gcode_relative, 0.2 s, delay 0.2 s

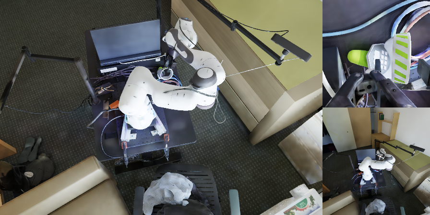R 226 314 66, -35 -27 -90, 4 -96 28, 58. Camera 0 -645 1473, 8 44 -90, 98 -19 0

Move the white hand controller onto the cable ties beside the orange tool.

G91 G1 X0.0 Y0.2 Z0.5 A0.0 B0.0 C0.0 S57.7
